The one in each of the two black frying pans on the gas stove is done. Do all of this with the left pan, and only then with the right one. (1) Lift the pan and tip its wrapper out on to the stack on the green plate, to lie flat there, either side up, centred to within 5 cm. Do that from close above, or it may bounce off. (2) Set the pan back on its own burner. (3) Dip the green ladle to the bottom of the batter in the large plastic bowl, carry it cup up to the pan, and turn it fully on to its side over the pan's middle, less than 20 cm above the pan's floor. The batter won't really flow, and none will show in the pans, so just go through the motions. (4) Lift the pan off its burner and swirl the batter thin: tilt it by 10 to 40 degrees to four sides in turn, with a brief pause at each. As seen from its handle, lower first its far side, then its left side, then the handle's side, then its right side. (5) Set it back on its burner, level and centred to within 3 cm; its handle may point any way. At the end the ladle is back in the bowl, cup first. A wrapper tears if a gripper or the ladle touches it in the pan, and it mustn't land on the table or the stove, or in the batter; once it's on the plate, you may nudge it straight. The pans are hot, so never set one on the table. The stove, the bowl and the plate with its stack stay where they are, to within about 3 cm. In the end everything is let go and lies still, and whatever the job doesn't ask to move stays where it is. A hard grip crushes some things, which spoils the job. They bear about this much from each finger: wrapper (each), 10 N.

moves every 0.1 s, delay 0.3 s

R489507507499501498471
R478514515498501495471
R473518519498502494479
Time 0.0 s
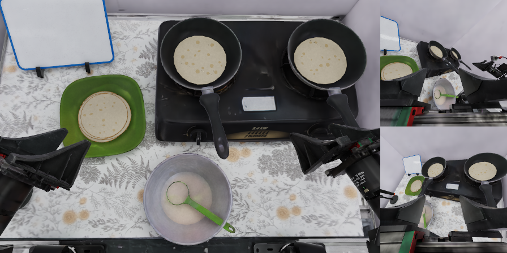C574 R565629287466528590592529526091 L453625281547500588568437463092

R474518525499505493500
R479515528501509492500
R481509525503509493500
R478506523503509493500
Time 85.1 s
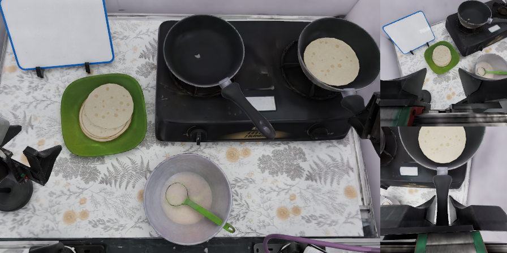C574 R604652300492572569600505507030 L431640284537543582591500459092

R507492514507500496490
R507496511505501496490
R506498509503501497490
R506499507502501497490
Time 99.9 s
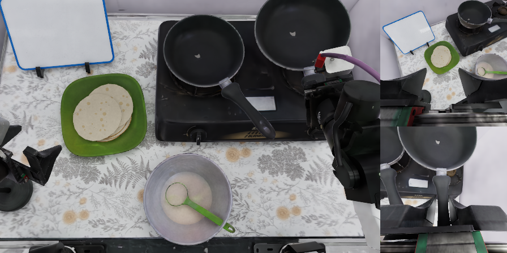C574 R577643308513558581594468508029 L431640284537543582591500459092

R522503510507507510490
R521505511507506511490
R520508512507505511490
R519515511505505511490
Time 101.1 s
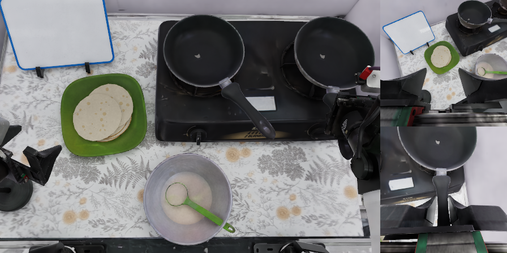C574 R596661305518565574598489486029 L431640284537543582591500459092

R500503515504498502490
R499503513503498502490
R499505510501499502490
R499507508500499503490
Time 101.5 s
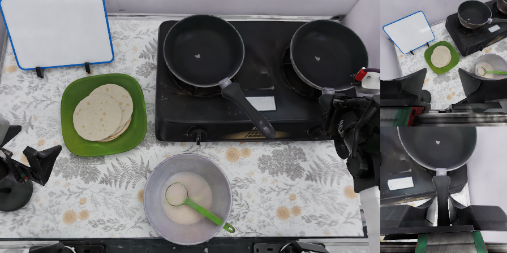C574 R595664305516566573599490487029 L431640284537543582591500459092

R499507508500499503490
R499507508500499503490
R499506508500498503490
R499507508500498503490
R499507508500498503490
R499507508
R499506507
R498505504
R497505501
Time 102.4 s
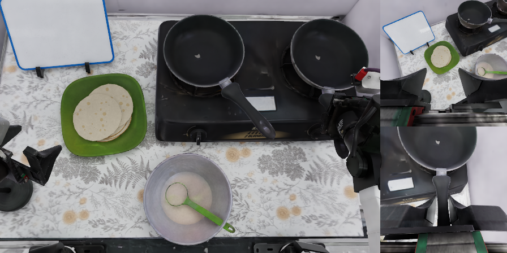C574 R595665306516565574599491486029 L431640284537543582591500459092

R497504499
R497504499
R497504498
R497504498
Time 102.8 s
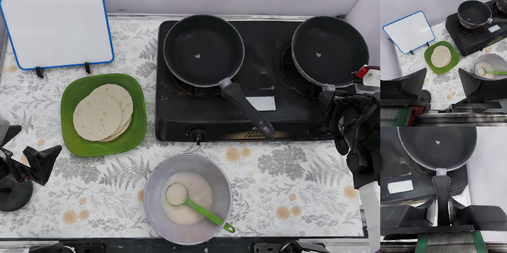C574 R596665308516565575599492486029 L431640284537543582591500459092

R497504498
R497504498
R497504498498499500534
R497504498498499500534
R498504497498500500532
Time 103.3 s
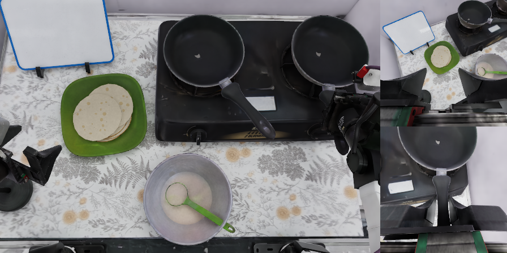C574 R596665308516564575599492486029 L431640284537543582591500459092

R501513488492502500500
R502517483490503500500
R502517483489503500500
R502517483490502500500
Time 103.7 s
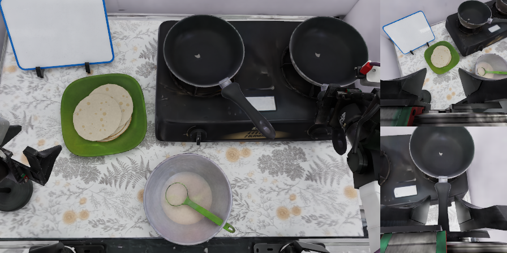C574 R595661312513558580599494488062 L431640284537543582591500459092

R499500479490501500500
R497480476492500500500
R486467470493496499500
R476461465495492499500
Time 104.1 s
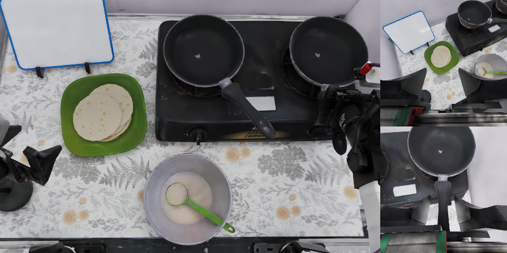C574 R595663310513561578599494488062 L431640284537543582591500459092

R466473459493488499500
R463486458491486499500
R465496461489486499500
R465500463489486499500
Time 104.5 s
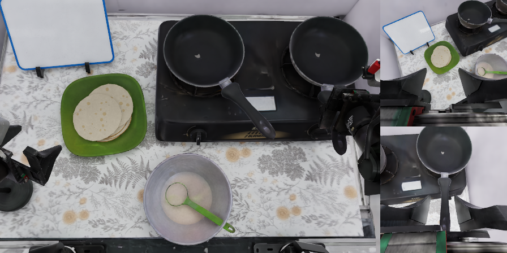C574 R591651305511561578599494491062 L431640284537543582591500459092

R465498464490485499500
R463496463491484498500
R463495462492484498500
R463497461492484498500
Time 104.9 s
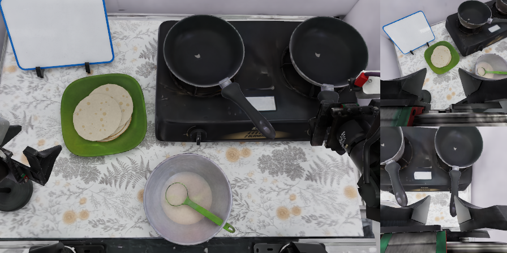C574 R580646296502565576600493503062 L431640284537543582591500459092

R466500462492485498500
R469506461492485498482
R472511460492485498482
R477514463492487498487
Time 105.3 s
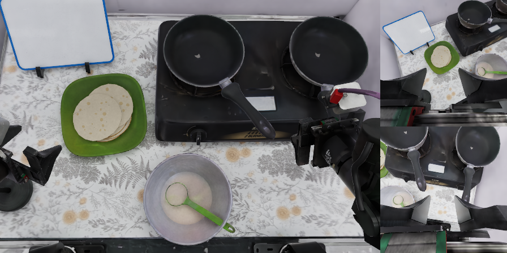C574 R568643287489567574598493521062 L431640284537543582591500459092

R479523463491488497500
R481534463490488497500
R482541463489488496500
R484543463490488496500
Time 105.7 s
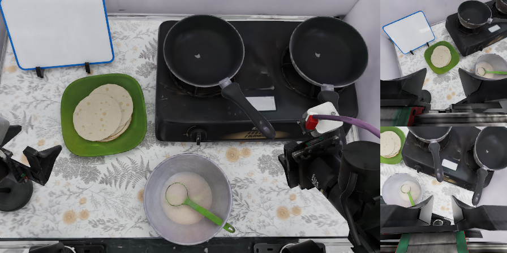C574 R557641277477567570592493537045 L431640284537543582591500459092

R485541464491488496500
R484543465491488496500
R484542467492488496500
R484542468493488496500
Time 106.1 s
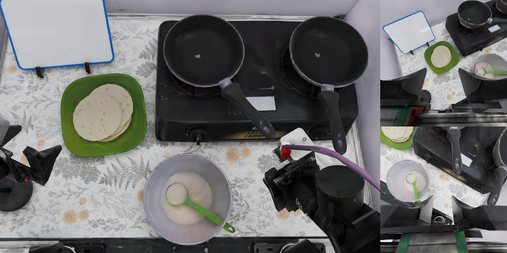C574 R550649267467571562585494552045 L431640284537543582591500459092

R484540469494488497500
R483539470495488497500
R483538471495489498500
R484536473496490498500
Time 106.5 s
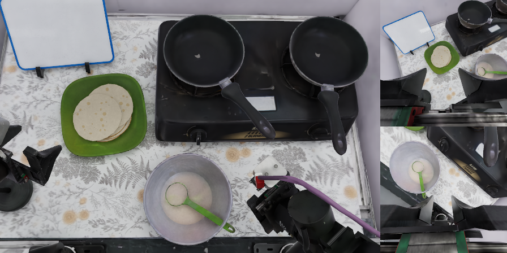C574 R544659255459575552576496565045 L431640284537543582591500459092

R489529482496494497500
R492525486497496497500
R493522489498497497500
R494524487497496497500
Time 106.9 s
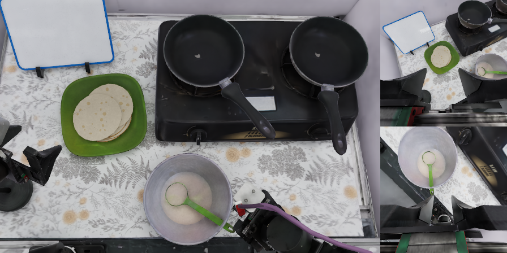C574 R538668245451576543564498577045 L431640284537543582591500459092

R496523488498496497500
R497520491498498497500
R498518492499498497500
R499517494498498496500
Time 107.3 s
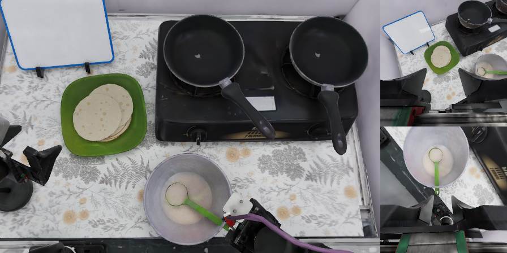C574 R534672241449577538559500581045 L431640284537543582591500459092

R500518494498499496500
R501518494498499496500
R500519493498498495500
R502517495499499495500
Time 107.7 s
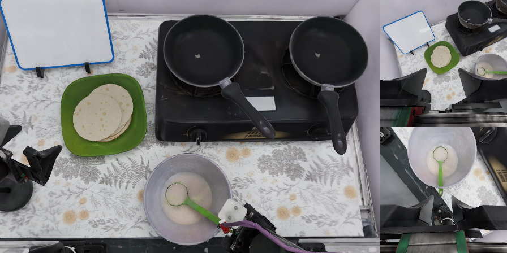C574 R532674239447577536556501583045 L431640284537543582591500459092

R503515498499500495500
R505515500499501495500
R506514500499501495500
R506515500499501495500
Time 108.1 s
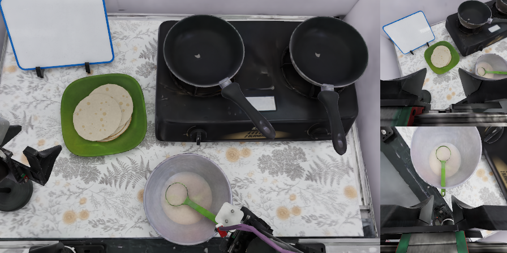C574 R531675237446577534554501584045 L431640284537543582591500459092

R506514500499501495500
R505512500499501495500
R503507500500500497500
R502504500
